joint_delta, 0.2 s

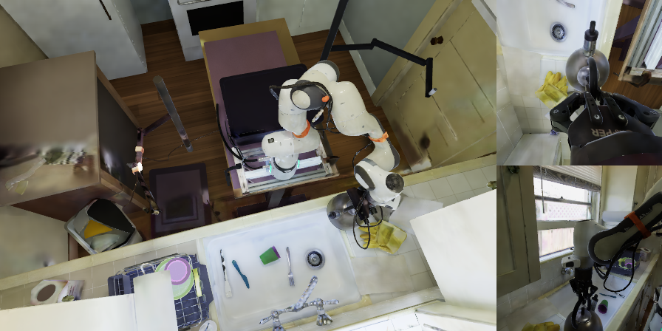R joints -2 -22 46 -150 23 133 -72, 299 280 239, -2 3 -100, -99 -11 2, 19. Camera 508 -296 1552, -35 7 -93, 20 98 0

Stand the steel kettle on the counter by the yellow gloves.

R482508519493480520526481
